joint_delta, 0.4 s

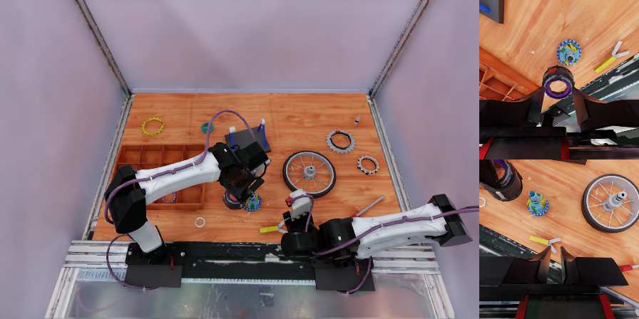R joints 97 48 30 -47 50 57, 91 -133 97, 73 35 -59, 45 -89 3, 22. L joints -58 94 76 -57 -6 -12, 178 39 121, 22 -16 -96, -70 -71 -4, 62. Camera -181 8 936, 51 3 -86, 2 -100 -2

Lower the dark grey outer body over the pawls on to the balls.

R626649497541681684499 L487572579530539597459
